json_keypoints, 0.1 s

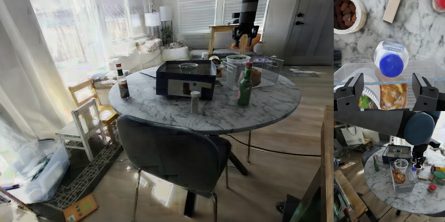R 564 -418 194, 1 0 -100, -68 -73 -1, 58. Camera 277 586 334, 58 -66 -49, -77 -63 -7
{"arm": {"points": [562.5, -418.1, 313.9, 590.0, -389.5, 194.2, 537.0, -446.5, 193.6]}}

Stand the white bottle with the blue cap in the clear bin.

{"arm": {"points": [563.4, -423.4, 309.6, 591.0, -395.2, 189.8, 536.8, -451.3, 189.5]}}
